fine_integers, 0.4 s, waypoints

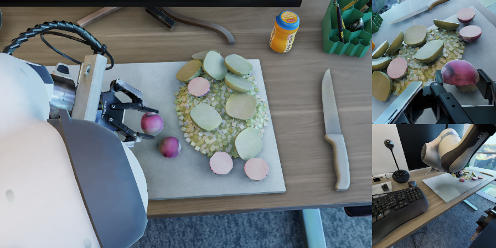R 640 8 91, 5 -87 -49, -92 15 -37, 48. Camera 152 -2 861, 54 -7 -84, -3 -100 6
63952,797,9149,13091,-19316,11780,4844

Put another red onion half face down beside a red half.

62668,2738,4219,15581,-15550,9449,804
